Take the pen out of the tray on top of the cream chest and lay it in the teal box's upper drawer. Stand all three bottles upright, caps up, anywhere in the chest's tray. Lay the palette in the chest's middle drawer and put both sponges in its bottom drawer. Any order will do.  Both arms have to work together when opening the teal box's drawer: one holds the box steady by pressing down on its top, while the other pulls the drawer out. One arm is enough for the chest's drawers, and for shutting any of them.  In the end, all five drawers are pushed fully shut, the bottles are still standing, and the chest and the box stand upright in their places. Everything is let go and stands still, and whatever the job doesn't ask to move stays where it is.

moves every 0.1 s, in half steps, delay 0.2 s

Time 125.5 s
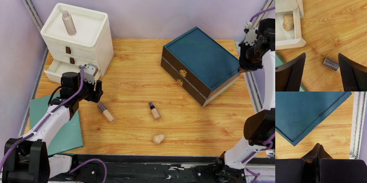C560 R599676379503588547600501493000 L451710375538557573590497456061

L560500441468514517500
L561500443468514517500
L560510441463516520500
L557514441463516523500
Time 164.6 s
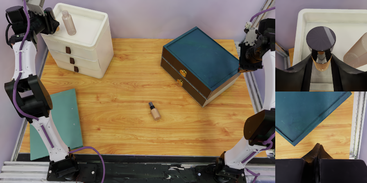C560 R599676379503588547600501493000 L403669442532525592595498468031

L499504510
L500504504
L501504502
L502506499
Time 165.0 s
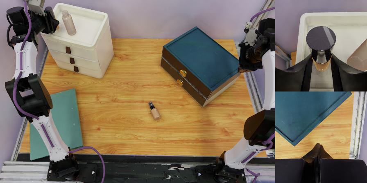C560 R599676379503588547600501493000 L403669445531521593595501468031

L502506499
L502504499
L502504499
L500504500
L500504500
L500504500
L500504500
L500504500
L500504500497500499525
L500504500497500499525
L500502500499500498520
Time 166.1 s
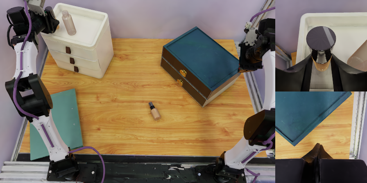C560 R599676379503588547600501493000 L403669445531521593595501468033

L499492498
L498480497
L498478497
L498478497
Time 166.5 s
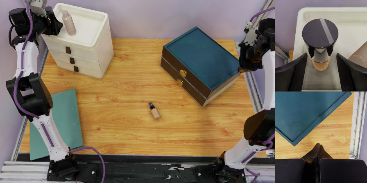C560 R599676379503588547600501493000 L403672445532524592595499468055

L490472473
L482464448
L476456423
L473436411508502502500
L491430409508500505500
L518444411503502505500
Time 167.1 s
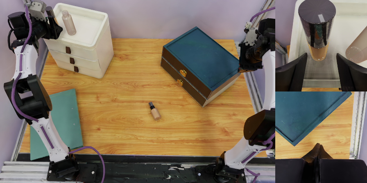C560 R599676379503588547600501493000 L402674439531526591595497468055

L552470421497502502500
L570492431489502502500
L582506439486500500500
L583514444483496499500
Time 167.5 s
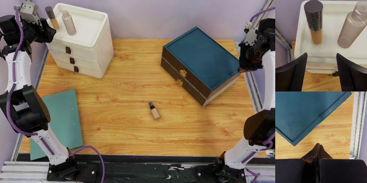C560 R599676379503588547600501493000 L402665426529524592595499470055

L576516441483494499500
L569514441481490500500
L566514440480488498500
L567518442477488498500
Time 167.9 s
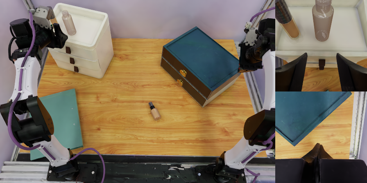C560 R599676379503588547600501493000 L416666418530531590595498469055

L567528442475486497505
L566538443472486496505
L564546444467484497500
L562548445465482496500
